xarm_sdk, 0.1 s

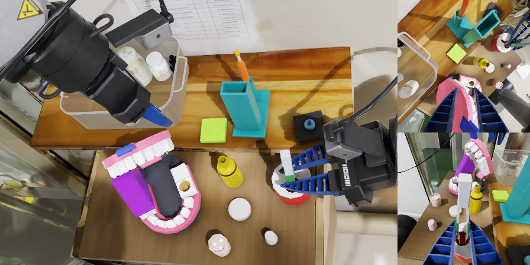R 405 -104 39, -14 93 -34, 99 15 2, 19. L 456 81 144, 0 -30 -95, -66 -72 22, 30. Camera 151 -195 717, 42 31 -85, 14 -95 -28
right.set_servo_cartesian([404.6, -104.3, 39.4, 175.9, -70.2, 102.7])
right.set_gripper_position(158)
left.set_servo_cartesian([455.8, 81.4, 144.1, 166.8, -11.4, -39.6])
left.set_gripper_position(247)

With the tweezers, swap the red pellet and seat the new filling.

right.set_gripper_position(128)
left.set_servo_cartesian([455.9, 81.3, 144.3, 166.9, -11.4, -39.7])
left.set_gripper_position(248)
